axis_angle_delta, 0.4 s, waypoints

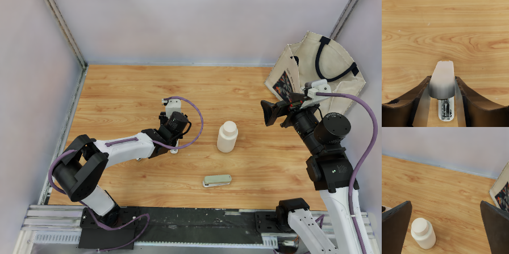R 270 -227 376, 93 36 -1, 36 -93 -5, 92. L 336 98 101, 83 -1 -56, -2 -100 -2, 29. Camera -174 10 970, 50 2 -86, 2 -100 -1

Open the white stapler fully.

right rotation: -0.19 -0.98 0.00 0.1
left position: 1.3 -0.4 0.3; rotation: -0.03 1.00 -0.05 11.3; gripper: 1.8
